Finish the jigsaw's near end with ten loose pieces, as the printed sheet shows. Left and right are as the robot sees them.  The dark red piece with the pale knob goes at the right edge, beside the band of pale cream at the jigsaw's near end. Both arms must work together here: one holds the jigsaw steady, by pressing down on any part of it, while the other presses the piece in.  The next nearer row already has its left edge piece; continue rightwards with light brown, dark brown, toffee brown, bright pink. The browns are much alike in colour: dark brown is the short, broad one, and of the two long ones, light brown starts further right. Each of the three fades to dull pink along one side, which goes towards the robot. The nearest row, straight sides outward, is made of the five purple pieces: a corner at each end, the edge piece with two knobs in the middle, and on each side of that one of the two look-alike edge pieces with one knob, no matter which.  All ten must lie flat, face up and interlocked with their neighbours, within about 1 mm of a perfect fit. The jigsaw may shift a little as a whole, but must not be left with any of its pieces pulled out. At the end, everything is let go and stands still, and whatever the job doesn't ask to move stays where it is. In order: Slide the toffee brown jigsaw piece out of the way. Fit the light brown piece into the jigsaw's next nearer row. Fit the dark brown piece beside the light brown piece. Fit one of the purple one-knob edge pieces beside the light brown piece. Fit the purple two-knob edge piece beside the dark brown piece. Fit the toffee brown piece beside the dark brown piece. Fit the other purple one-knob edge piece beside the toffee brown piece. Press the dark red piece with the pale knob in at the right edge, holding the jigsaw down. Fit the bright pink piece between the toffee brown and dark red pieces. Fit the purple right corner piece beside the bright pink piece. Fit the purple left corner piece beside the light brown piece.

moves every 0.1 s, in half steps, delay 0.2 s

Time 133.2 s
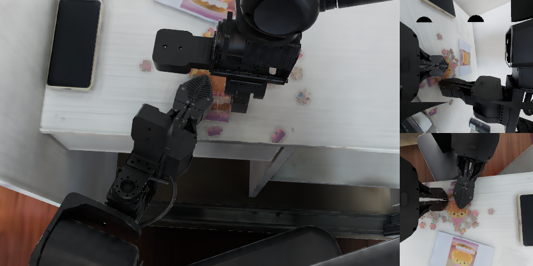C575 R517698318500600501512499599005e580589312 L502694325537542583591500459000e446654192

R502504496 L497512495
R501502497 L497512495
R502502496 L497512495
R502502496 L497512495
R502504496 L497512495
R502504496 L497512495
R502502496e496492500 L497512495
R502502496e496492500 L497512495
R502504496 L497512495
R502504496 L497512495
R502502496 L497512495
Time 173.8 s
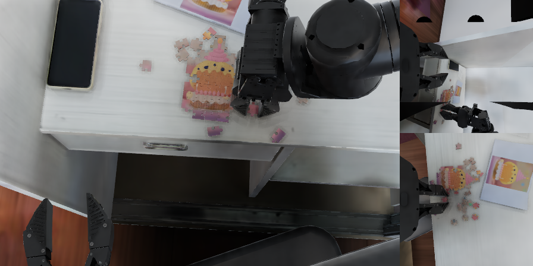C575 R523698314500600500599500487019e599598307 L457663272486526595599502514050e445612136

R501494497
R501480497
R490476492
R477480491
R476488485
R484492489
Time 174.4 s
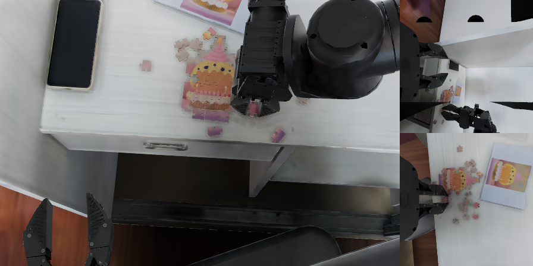C575 R521694312500600500599500487019e598598307 L457663272486526595599502514050e445612136

R486496493500498500500
R486498493
R486500493
R487500491
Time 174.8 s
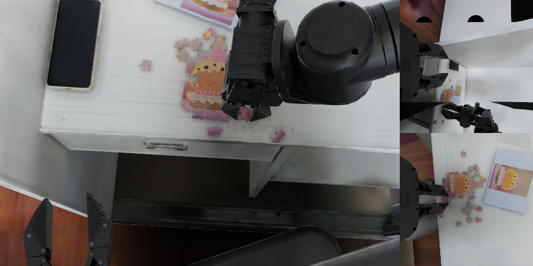C575 R518694311500600500599500488019e596598308 L457663272486526595599502514050e445612136

R486500490
R486500490
R491500494
hold
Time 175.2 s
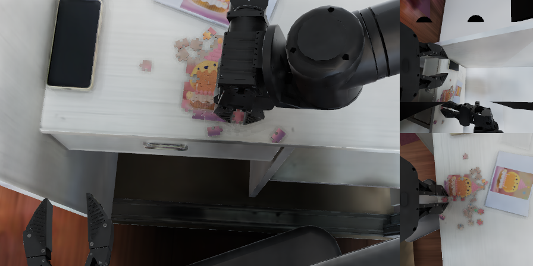C575 R516694309500600500599500488019e594598308 L457663272486526595599502514050e445612136

hold
hold
R500506507500498500500
R502510515
R504510517
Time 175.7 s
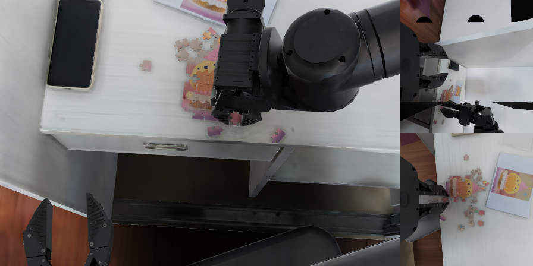C575 R515694310500600500599500488019e593599308 L457663272486526595599502514050e445612136

R503508512500498500500
R504508510
R504508510
R502508511
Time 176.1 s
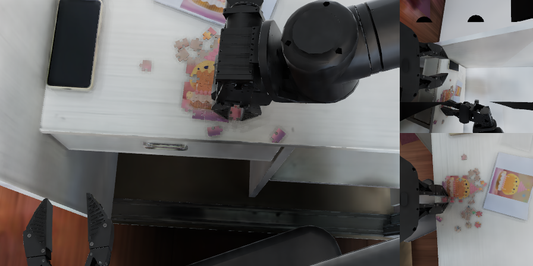C575 R515696312500600500599500490019e593599308 L457663272486526595599502514050e445612136

R503508508
R502508503
R502506499
R502504499
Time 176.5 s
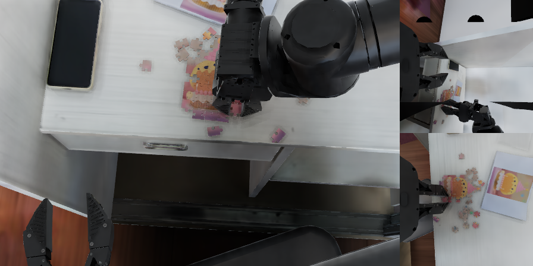C575 R516697314500600501599500489019e593599308 L457663272486526595599502514050e445612136

R500502500
hold
hold
hold
hold
hold
hold
hold
hold
hold
R502500499
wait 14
R498498501
hold
hold
hold
hold
hold
hold
hold
hold
hold
hold
hold
hold
R500500500500498500514
R500500500500498500505
hold
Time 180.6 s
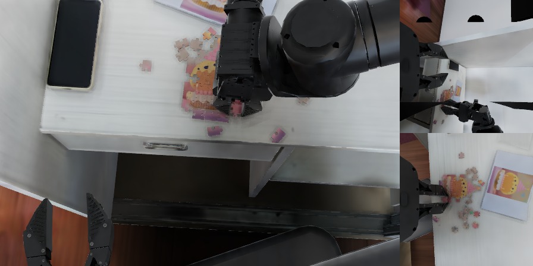C575 R516697314500600500600500490023e593599308 L457663272486526595599502514050e445612136

hold
hold
hold
R502498499
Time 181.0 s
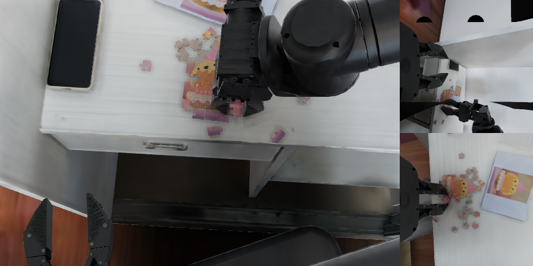C575 R516697314500600500600500490024e593599308 L457663272486526595599502514050e445612136

R502496499
R501496497500500500485
R501498497500500500485
R502504499500502500489
R501508502
R502512496
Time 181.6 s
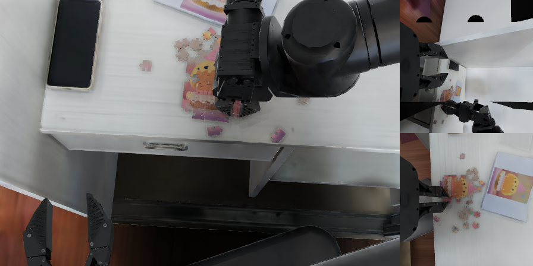C575 R516697314500600501599501490010e593599308 L457663272486526595599502514050e445612136

R505514492
R505512492
R505510492
R506510491
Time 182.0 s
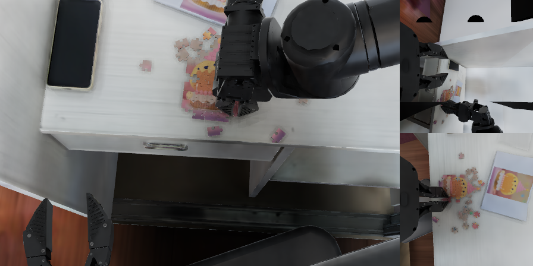C575 R516697314499600501599501490009e593599308 L457663272486526595599502514050e445612136

R506508494
R504506495
R504504495
R504504495
R504504495
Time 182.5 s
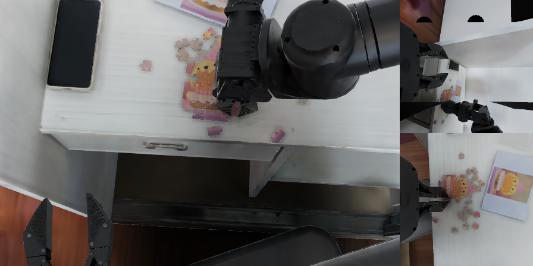C575 R516697314499600501599501490009e593598308 L457663272486526595599502514050e445612136

R504504495
R504504495
R504504495
R504504495
R504504495
R504504495
R504504495
R504504495
R504504495
R504504495
R497492507
R489482516
R510466501500482500512
R533456481500466500512
R553468468500466500510
R554482466501472502500
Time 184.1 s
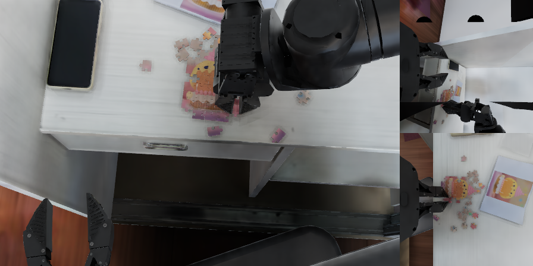C575 R520692312500600500600500505018e597595308 L457663272486526595599502514050e445612136

R549490466500478500500
R532492480500486500500
R524496485500484500500
R524498485501482502500
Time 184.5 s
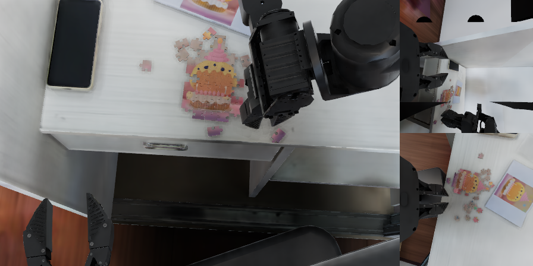C575 R528690306500600500598500521021e605592306 L457663272486526595599502514050e445612136

R524498485501482502500
R520498487500486500500
R513498491500490500500
R507498496
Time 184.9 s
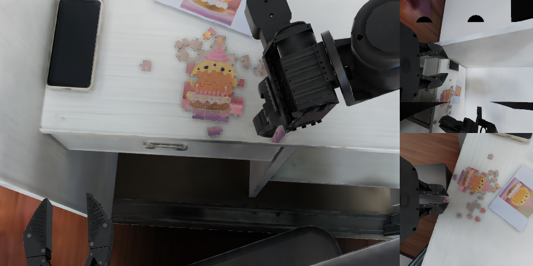C575 R532690303500600500595500531021e608591304 L457663272486526595599502514050e445612136

R502498499500462500500
R498498501500426500500
R498496508503416501500
R499496510503418501500
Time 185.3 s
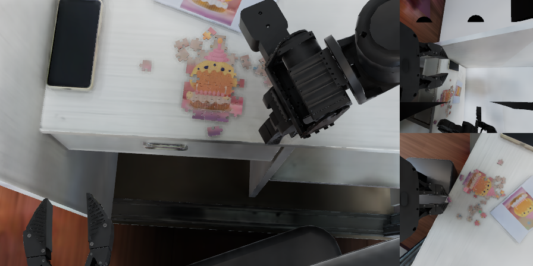C575 R533690302500600499582501557021e607588305 L457663272486526595599502514050e445612136

R500498507502418499500
R497496507502418499500
R496494505501416502500
R494494506501416502500
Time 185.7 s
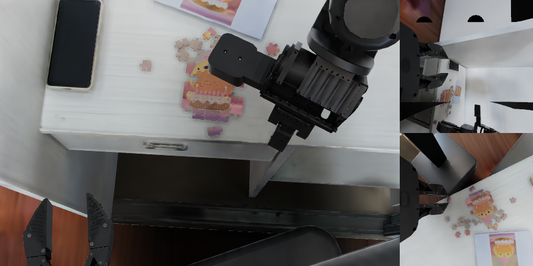C575 R534690303500600499525501597021e599584309 L457663272486526595599502514050e445612136

R494494502503416501500
R492494498501416502500
R497494495500414500500
R502496496500410500500
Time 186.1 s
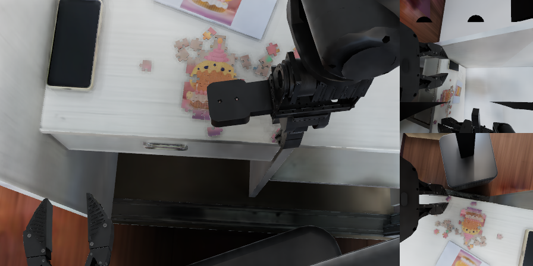C575 R532690304500600499467501594021e596579310 L457663272486526595599502514050e445612136

R508502495502432499500
R515510498502460496500
R509514499501478497500
R503512501500480500500
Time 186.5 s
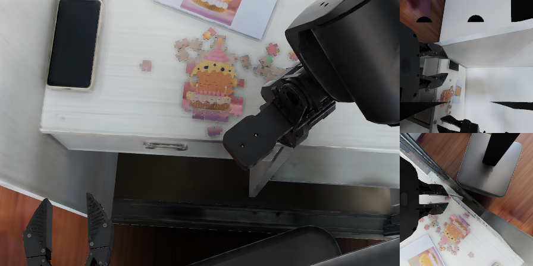C575 R532691303500600500434500575021e596572310 L457663272486526595599502514050e445612136

R503506501500488500500
R503502501
hold
hold
